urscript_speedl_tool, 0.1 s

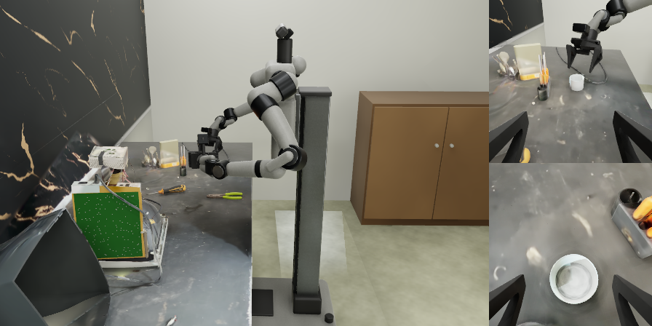R -186 764 2217, -21 70 -68, -95 1 30, 75. L -175 650 1874, -13 9 99, 99 -1 13, 75. Base. Camera 842, 0 34 94, 100 0 0

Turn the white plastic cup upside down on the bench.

speedl(in_tool([-0.064, -0.015, 0.090, 0.04, 0.00, 0.05]), a=5) # right
rq_move(42) # right
speedl(in_tool([0.000, 0.000, 0.000, 0.00, 0.00, 0.00]), a=5) # left
rq_move(42) # left
set_base([0.000, 0.000, 0.00])
